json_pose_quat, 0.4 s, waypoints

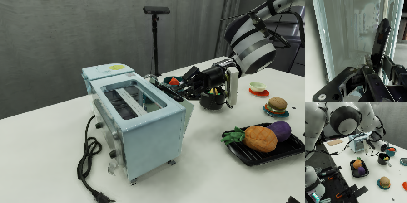R 651 192 170, 26 94 -22, 4 22 97, 22. Camera 283 560 445, 70 -50 -52, -59 -81 -2
{"arm": {"position": [0.651, 0.192, 0.170], "rotation": [0.091, 0.096, 0.776, 0.616], "gripper": 0.022}}

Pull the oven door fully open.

{"arm": {"position": [0.653, 0.179, 0.167], "rotation": [0.097, 0.092, 0.787, 0.602], "gripper": 0.052}}
